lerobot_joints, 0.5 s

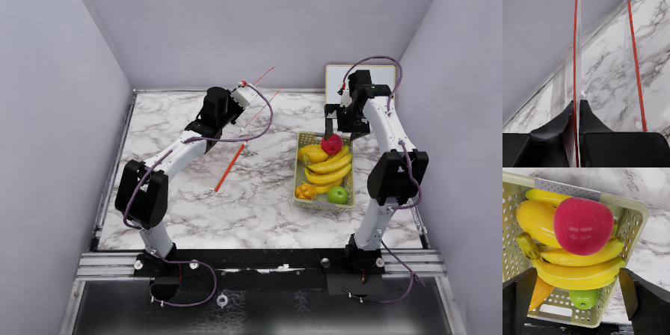R joints 1 111 106 -67 -4 0, 402 -283 161, 29 8 -95, 4 -100 -8, 90. L joints -27 100 76 8 3 27, 489 73 232, 84 -47 -27, -54 -72 -43, 2. Camera -163 41 951, 49 -1 -87, -1 -100 1
{"right_j1.pos": 1.2, "right_j2.pos": 110.9, "right_j3.pos": 105.8, "right_j4.pos": -67.2, "right_j5.pos": -4.3, "right_j6.pos": 0.3, "right_grip.pos": 98, "left_j1.pos": -26.7, "left_j2.pos": 100.5, "left_j3.pos": 76.2, "left_j4.pos": 8.4, "left_j5.pos": 2.8, "left_j6.pos": 27.1, "left_grip.pos": 2}

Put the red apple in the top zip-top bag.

{"right_j1.pos": 0.6, "right_j2.pos": 112.2, "right_j3.pos": 105.8, "right_j4.pos": -64.6, "right_j5.pos": -4.1, "right_j6.pos": -1.4, "right_grip.pos": 98, "left_j1.pos": -26.7, "left_j2.pos": 101.7, "left_j3.pos": 75.5, "left_j4.pos": 6.3, "left_j5.pos": 5.9, "left_j6.pos": 25.8, "left_grip.pos": 0}
